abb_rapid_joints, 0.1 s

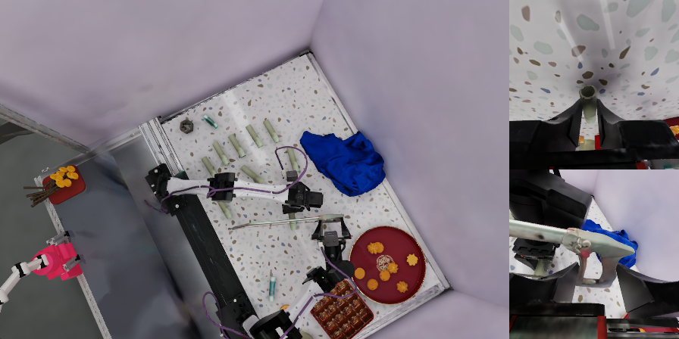R joints 4 103 59 33 -56 -29, 462 -143 183, 50 86 -11, 83 -44 34, 70. L joints -39 150 141 -81 0 -104, 377 -40 32, 0 0 -100, 91 -42 0, 25. Camera 219 -13 1434, 9 13 -99, 84 -54 0
T_ROB_R: MoveAbsJ [3.9,103.4,58.7,33.3,-55.7,-29.3], vmax, fine, tool0;
T_ROB_R: g_MoveTo 69.5;
T_ROB_L: MoveAbsJ [-38.6,149.7,141.4,-81.5,-0.4,-104.0], vmax, fine, tool0;
T_ROB_L: g_MoveTo 25.3;

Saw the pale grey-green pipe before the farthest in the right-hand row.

T_ROB_R: MoveAbsJ [3.8,104.2,58.4,33.9,-55.3,-28.8], vmax, fine, tool0;
T_ROB_R: g_MoveTo 30.1;
T_ROB_L: MoveAbsJ [-38.6,148.2,139.8,-80.4,-0.8,-104.3], vmax, fine, tool0;
T_ROB_L: g_MoveTo 0.0;
